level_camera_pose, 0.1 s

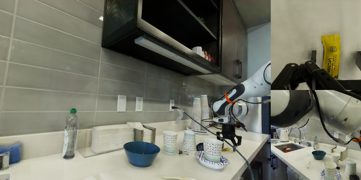R 639 278 906, 0 100 -1, 57 -1 -82, 60. Camera 287, -1 -8 100, 100 -7 0
R660569477500600499557499418060

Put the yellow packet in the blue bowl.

R659570477500600499558500418060
